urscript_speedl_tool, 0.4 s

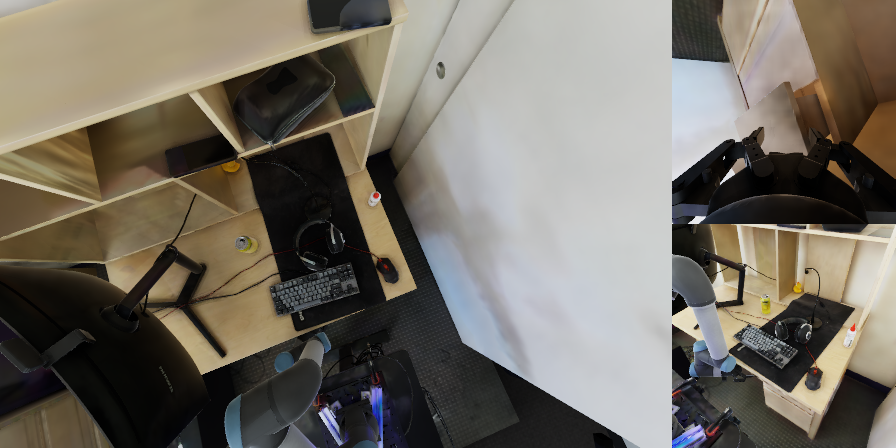R -81 1289 -186, 41 21 89, -83 -33 46, 70. Camera 1178, 0 99 16, 100 0 0

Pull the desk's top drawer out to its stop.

speedl(in_tool([0.034, -0.062, -0.046, 0.40, 0.52, 0.00]), a=5)
rq_move(45)
